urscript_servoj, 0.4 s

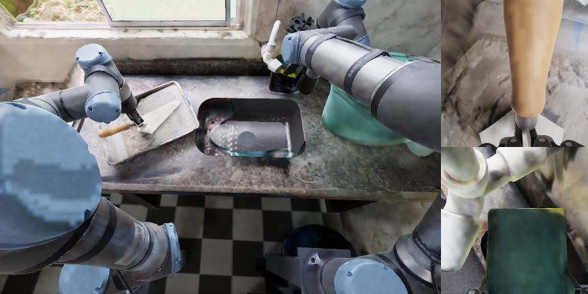R joints -78 -121 -85 -50 102 -47, 729 -235 122, 18 25 -95, 86 -50 3, 71. L joints -70 -98 -120 -52 90 -114, 482 346 72, 0 0 -100, 72 70 0, 9. Camera 68 -2 743, 43 4 -90, 4 -100 -3
servoj([-1.3591, -2.1097, -1.4877, -0.8792, 1.7759, -0.8206]) # right
rq_move(48) # right
servoj([-1.2146, -1.7097, -2.1002, -0.9049, 1.5672, -1.9964]) # left
rq_move(228) # left

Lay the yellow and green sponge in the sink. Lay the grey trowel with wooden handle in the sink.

servoj([-1.3673, -2.1104, -1.4816, -0.8740, 1.7613, -0.7599]) # right
rq_move(164) # right
servoj([-1.2147, -1.6552, -2.0540, -1.0012, 1.5672, -1.9965]) # left
rq_move(254) # left
